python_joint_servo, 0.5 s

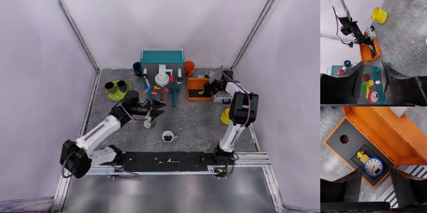R joints -10 114 80 -25 -34 -43, 464 -299 60, 51 50 -70, 69 -72 -1, 61. L joints -33 64 46 -8 54 81, 219 22 247, 0 -97 -25, -50 21 -84, 36. Camera -171 29 951, 50 1 -87, 0 -100 -1
right.servo_j([-0.171, 1.987, 1.389, -0.440, -0.595, -0.754])
right.gripper.move(0.061)
left.servo_j([-0.579, 1.124, 0.811, -0.132, 0.934, 1.422])
left.gripper.move(0.036)

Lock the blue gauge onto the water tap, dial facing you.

right.servo_j([-0.165, 1.990, 1.370, -0.429, -0.578, -0.743])
right.gripper.move(0.058)
left.servo_j([-0.579, 1.124, 0.811, -0.132, 0.930, 1.420])
left.gripper.move(0.037)
